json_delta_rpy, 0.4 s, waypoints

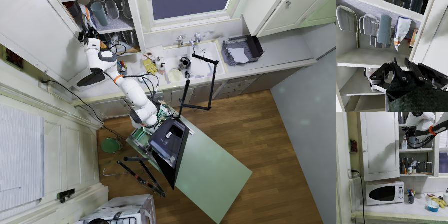R 573 -149 839, 86 -51 2, 51 84 -17, 35. Camera -373 123 1689, 18 -21 -96, -76 -65 0

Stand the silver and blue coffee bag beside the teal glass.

{"arm": {"position": {"x": -0.9, "y": 0.0, "z": -1.3}, "rotation": {"roll": -0.1, "pitch": 0.2, "yaw": 0.0}, "grip": 0.39}}
